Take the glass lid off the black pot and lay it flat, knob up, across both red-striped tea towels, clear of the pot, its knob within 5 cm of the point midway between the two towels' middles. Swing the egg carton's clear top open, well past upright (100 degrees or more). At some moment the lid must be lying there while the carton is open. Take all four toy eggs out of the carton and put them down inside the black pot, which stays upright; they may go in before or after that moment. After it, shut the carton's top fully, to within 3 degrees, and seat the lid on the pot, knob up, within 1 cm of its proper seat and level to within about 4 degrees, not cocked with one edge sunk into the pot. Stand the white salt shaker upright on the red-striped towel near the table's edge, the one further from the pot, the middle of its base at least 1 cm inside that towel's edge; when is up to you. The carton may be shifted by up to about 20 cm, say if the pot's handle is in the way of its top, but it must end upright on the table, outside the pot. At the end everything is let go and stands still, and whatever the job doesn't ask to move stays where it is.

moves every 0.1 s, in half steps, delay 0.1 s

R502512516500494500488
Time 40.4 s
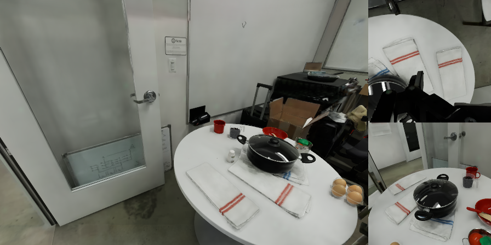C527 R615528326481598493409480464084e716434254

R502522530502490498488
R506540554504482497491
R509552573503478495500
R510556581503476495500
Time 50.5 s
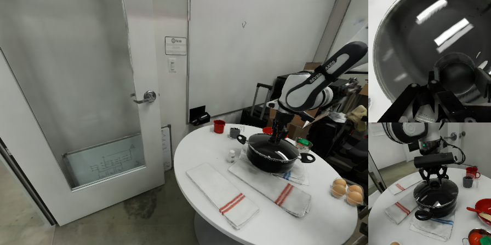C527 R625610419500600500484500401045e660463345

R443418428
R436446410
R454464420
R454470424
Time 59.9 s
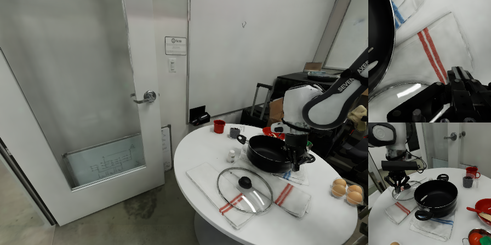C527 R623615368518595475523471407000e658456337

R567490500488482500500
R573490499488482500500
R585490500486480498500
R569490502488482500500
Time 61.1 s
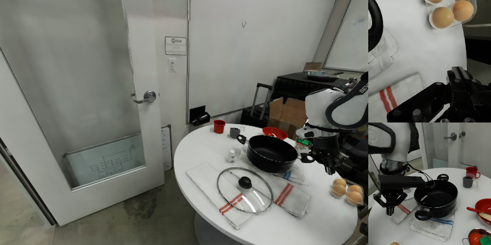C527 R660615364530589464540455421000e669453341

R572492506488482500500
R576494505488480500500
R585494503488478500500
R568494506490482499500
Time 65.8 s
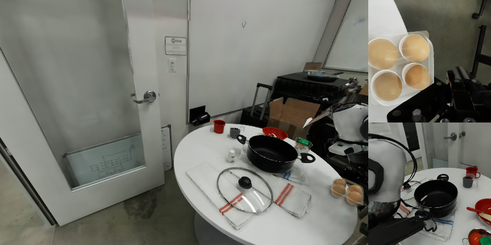C527 R696625355539583460557445440000e678459349

R514548474495484509500
R514546484497492507500
R515542492499494504500
R514532500
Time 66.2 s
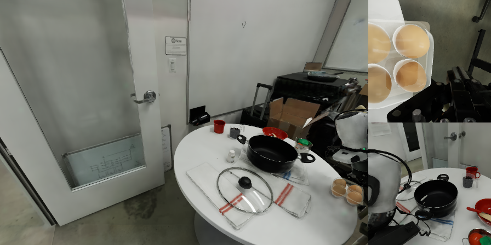C527 R698631349538583460563444446000e678464352

R511524506
R509516509
R509512509
R504510514
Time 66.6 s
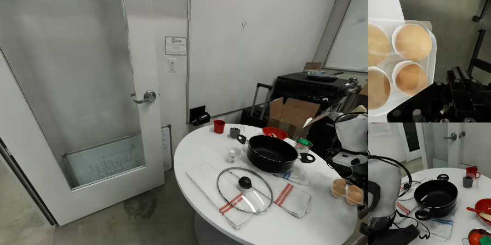C527 R698633349539583459563444446000e678466353

R500510516
R495512519511500508500
R491514522518502515500
R495514523528504522500
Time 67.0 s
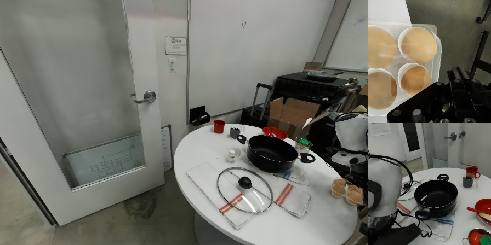C527 R697633352537585462565448445000e678466353

R499512522532506526500
R497510519532508528500
R490508516530508526500
R489506508521508519500
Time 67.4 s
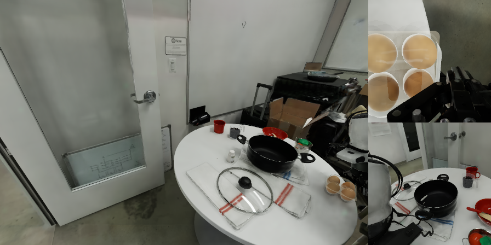C527 R696636357524594476570466437000e680466354

R487506506519506517500
R485508508521506517500
R487508508521508519500
R491510505523508521500
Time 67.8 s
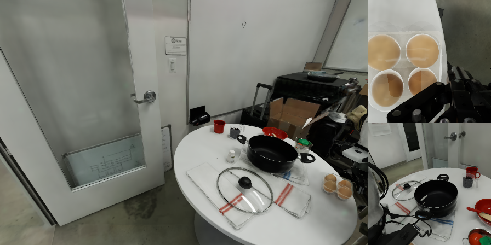C527 R693637359513598486572481433000e681468355

R491510505525508521500
R492510503523506519500
R496508501516504512500
R500506500509500505500
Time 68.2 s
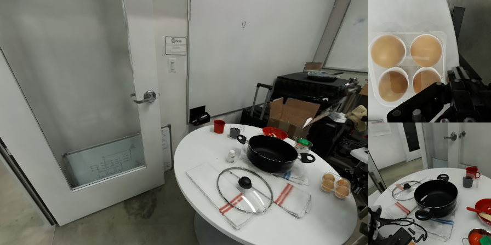C527 R691638360501600497570497429000e682473357

hold
R505498503
R505496505
R507498503
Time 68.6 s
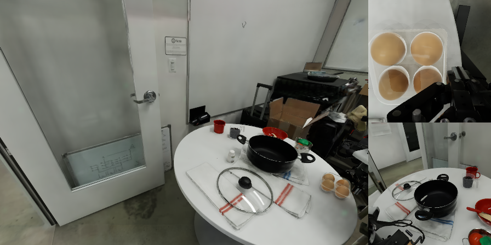C527 R691638360499600499570500428000e681475358

R504498501
hold
hold
hold
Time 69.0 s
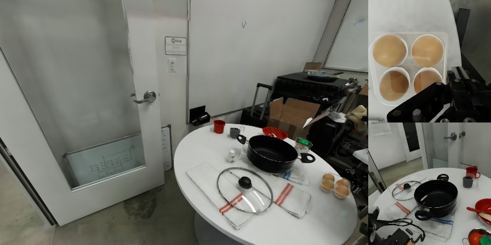C527 R691638361500600500571500430000e679476358

hold
hold
hold
hold
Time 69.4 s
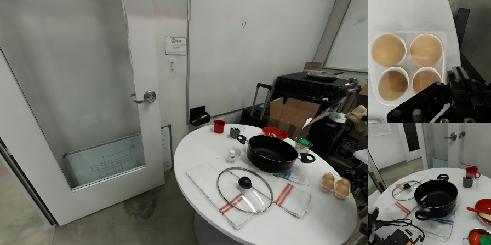C527 R691638360500600500571500429000e679476358

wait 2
R501498504
R501496510
R498484512
R496474515
R492462517
R489456518
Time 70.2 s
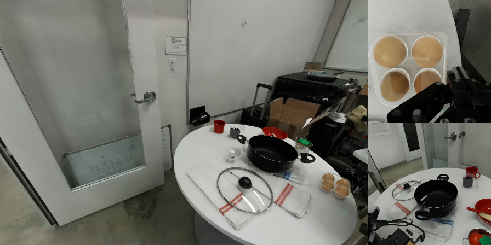C527 R691637361500600501570501429000e679475358

R486450514
R484448513
R482450513
R480452513
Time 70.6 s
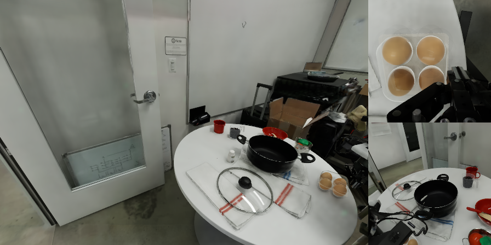C527 R690633364500600502570501429000e680469355

R480454513
R480454515
R480456517
R480456517
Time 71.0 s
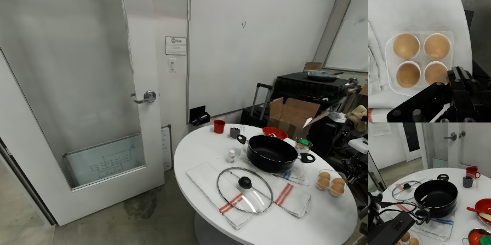C527 R686628367500600502570501429000e682463352

R481458519
R481460521
R481462521
R481464523
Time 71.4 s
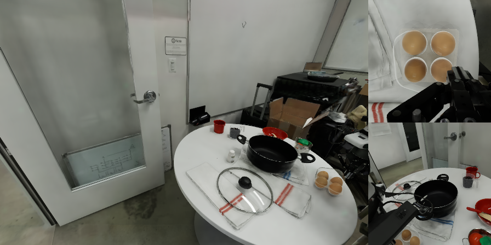C527 R683624369499600501570501428000e684459349

R490472518
R498478514
R503484510
R505488507
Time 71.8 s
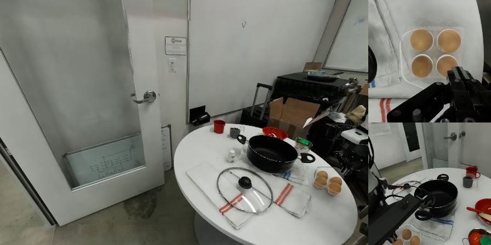C527 R680622371499600501570501428000e686456347

R505490507
R505490507
R505490507
R505492507
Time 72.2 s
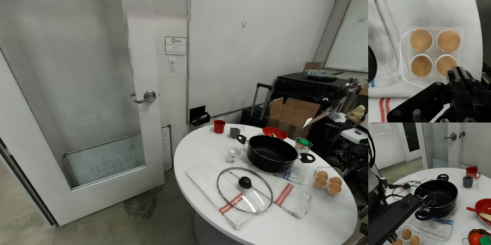C527 R681621371500600500570501429000e687455347

R503494504
hold
hold
R497502496
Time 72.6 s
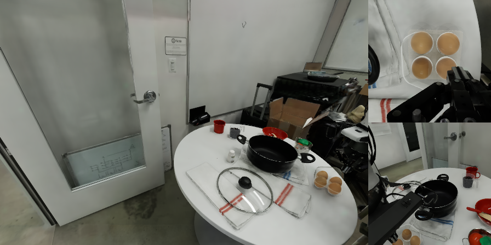C527 R681620372500600500570500429000e689454346

R498504498
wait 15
R511500492
R521500481
R530512469
R533524461
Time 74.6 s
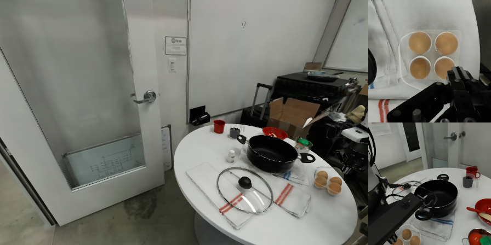C527 R682621371501600500570500429000e688455347

R525544466
R517560475
R510562484
R507560495
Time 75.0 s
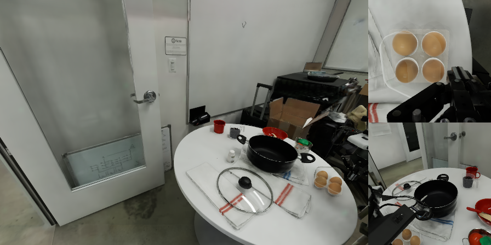C527 R685626366500600500569500428000e684460350

R507542503
R507524505
R507510507
R507502507
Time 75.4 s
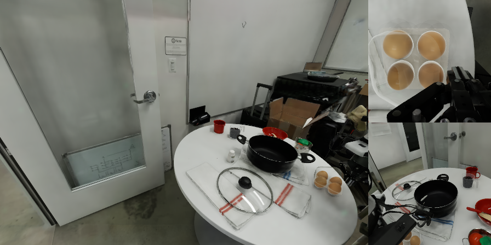C527 R685632365500600499570499429000e681467354

R500496512
R494496515
R487486520
R483476521
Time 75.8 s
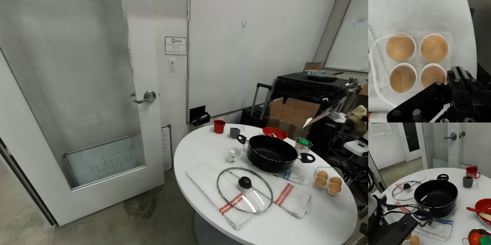C527 R685632367500600500570500429000e681467354

R474460526
R470446529
R465438536
R465434540
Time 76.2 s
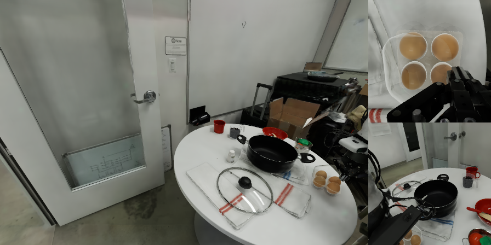C527 R681630371500600501571501429000e682464353

R476446532
R487458522
R494470511
R495478507
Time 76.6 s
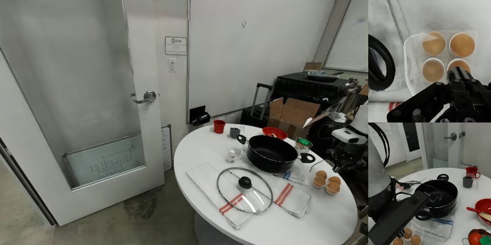C527 R676624377499600501570501429000e686458349

R495480505
R497482505
R500484502
R504486499
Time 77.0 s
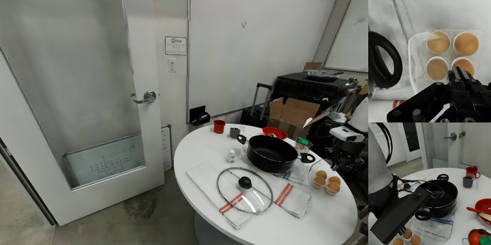C527 R675623378499600501571501429000e687457348

R506486497
R506486497
R506486497
R504488497
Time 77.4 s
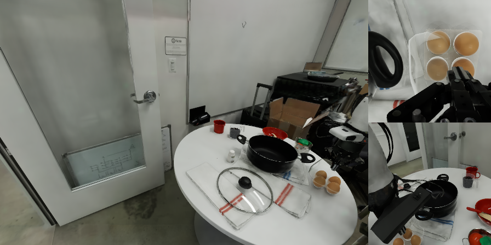C527 R675622378500600501570501429000e687456348

R504490497
R501494496
R499498492
R499500492
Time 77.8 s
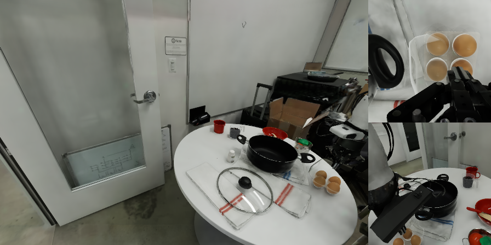C527 R676621378500600501570500429000e689455347

R499500494
hold
hold
hold
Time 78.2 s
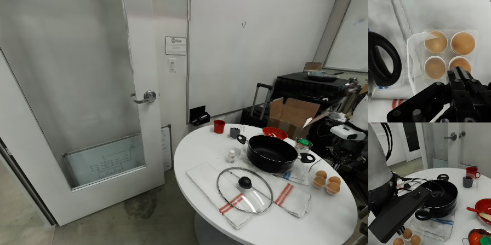C527 R676621377500600500570500429000e689455347

hold
R503490495
R509482491
R509462491
R507446495
R501448504507500507540
R494456511516500516540
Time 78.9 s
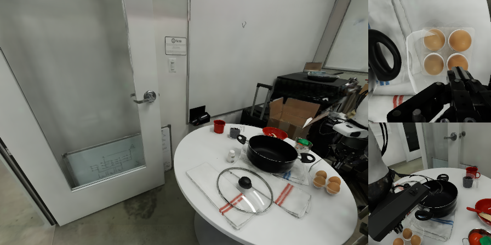C527 R675615377499600501569501428004e691451344

R488470516526500524540
R480482517531500530540
R483496519533500530539
R481506521533498530530
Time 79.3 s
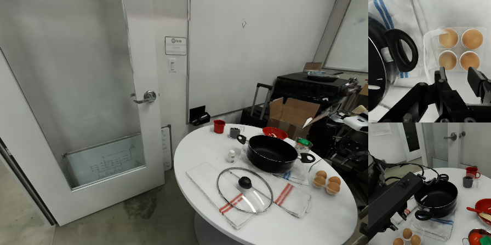C527 R673609380485598515566521428041e692450343

R485520520523496519521
R493530519513496508511
R499534520508498501500e495542533
R500534526506498499500e498536529
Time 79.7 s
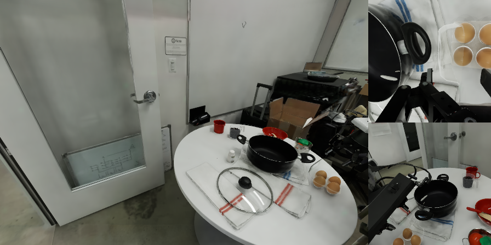C527 R670610380476595522564532430061e691454346

R498528527506496499500
R501522522506496499500
R507520519
R509518517
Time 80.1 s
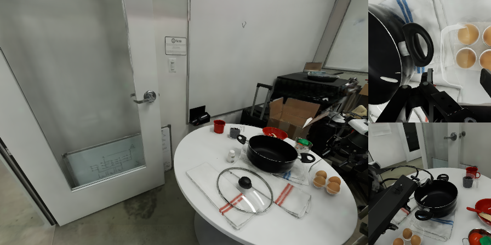C527 R669612381477595522564532431061e690456348

R505528518
R503536520
R498542516
R498536514e506538527
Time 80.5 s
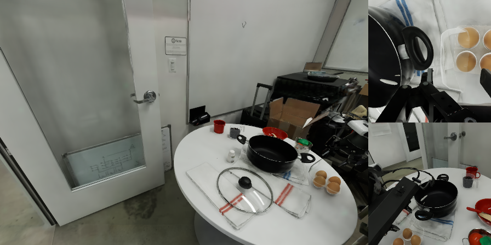C527 R670614382477594523564533431061e690457349

R496534513e507534523
R496530513
R500530512
R502530514
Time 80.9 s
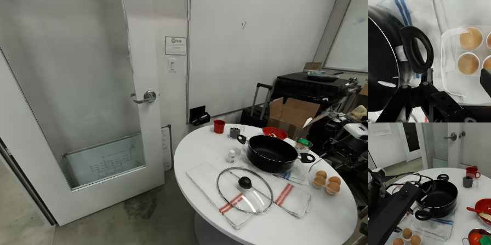C527 R668618383477594523565533431061e690461352

R502530514
R502524512
R503518510e510520513
R503514508e512516510
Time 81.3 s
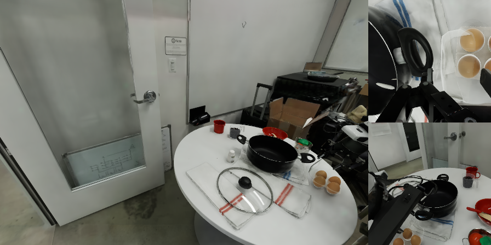C527 R668620383477594523565533431061e691463353

R503512508
R505510505502500500460
R505510505502500500460
R503508504502500500460
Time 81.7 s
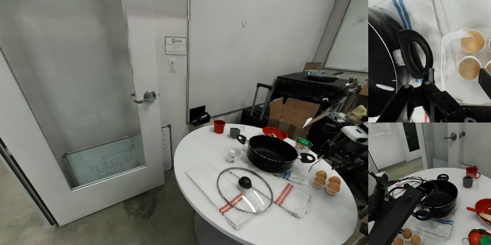C527 R669620384477594524565533431053e692464353

R501504504500500500460
R498502502500500500463
R500502500500500500464
R500500500500500500465
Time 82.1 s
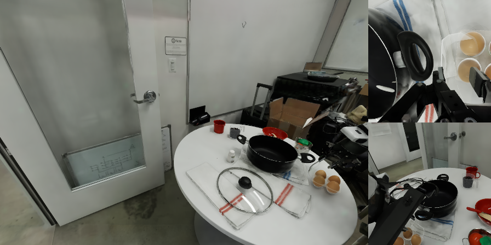C527 R669621385477594525565534432035e692465354

R500500498500500500465
R502500498
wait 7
R512498502495506497490
R523496505493514493490
R533496507486520488490
R540496510480524485490
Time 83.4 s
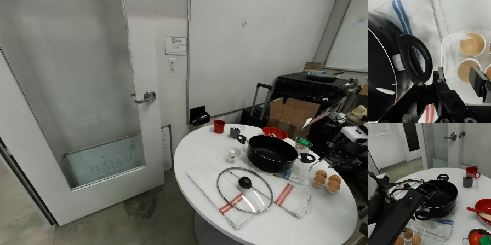C527 R670621385478594525563533430035e692465354

R540494512473526482490
R539492516471528480490
R539494516467528479490
R539494516466528477490
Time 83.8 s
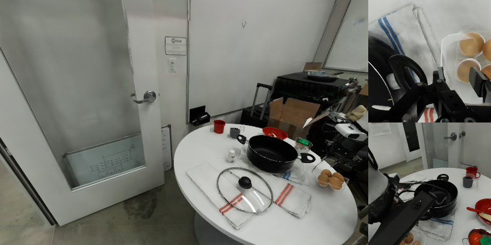C527 R675622388488598517558521421035e692461351

R537496519464526477490
R535498519465526479490
R524498513474520486490
R518500515471516484490
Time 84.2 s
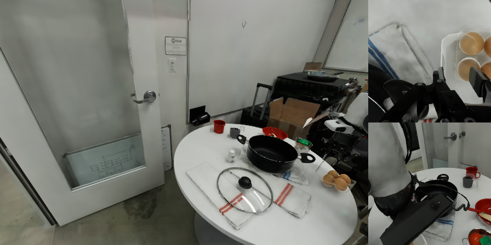C527 R680622391499600501550502413035e692457349

R512502514471514484490
R505502518469512482490
R497504521471510484490
R493508523474508486490
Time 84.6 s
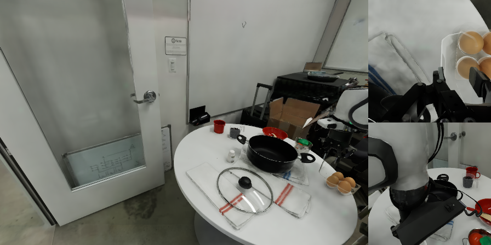C527 R682622392506599487546486412035e692458349

R490510526476506485490
R489510524478504485490
R490508518484504488490
R492506513493504491490
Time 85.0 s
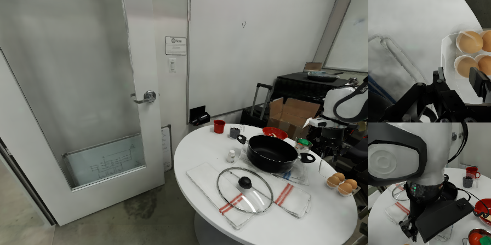C527 R682623394510596475544473414035e691461352

R495504509497504492514
R497502505497504494513
R498500502497504492513
R498500502497504494507
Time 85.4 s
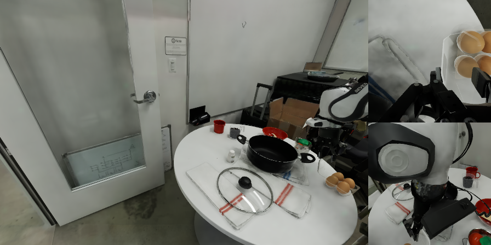C527 R681624395512595473543470415045e690463353

R499496504
R503494506
R505494503
R506496501
